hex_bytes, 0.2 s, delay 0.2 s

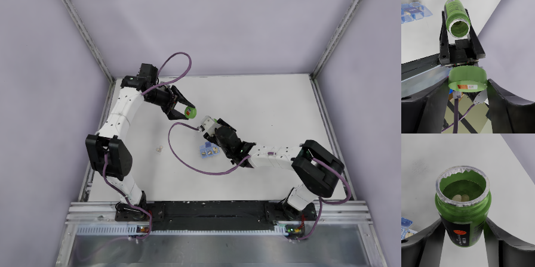R 51 836 500, -31 40 86, 67 -54 50, 49. L -74 693 496, 76 64 10, 52 -70 49, 49. Camera 955, -3 87 50, 100 4 0

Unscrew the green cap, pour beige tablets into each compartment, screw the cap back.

811825850796867775ECA83A8058D57B88086B4EBF
